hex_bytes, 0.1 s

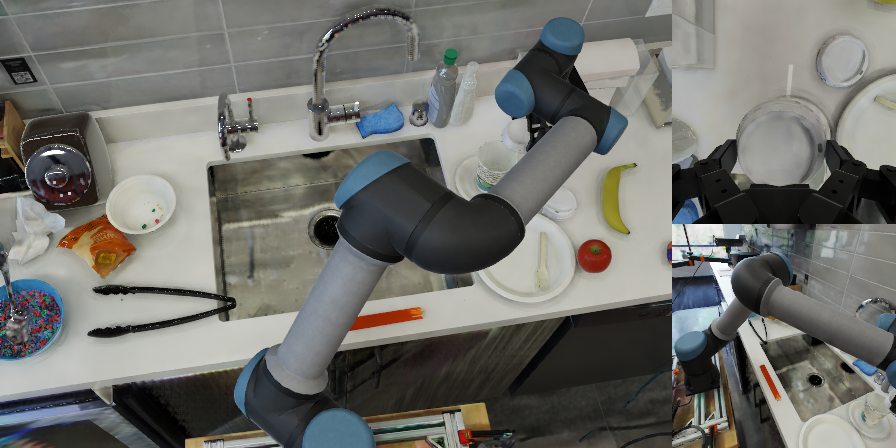R 404 1189 875, 0 100 0, 23 0 -97, 79. Camera 1531, 0 88 48, 100 0 0

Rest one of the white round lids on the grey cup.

76680C81F800800748133
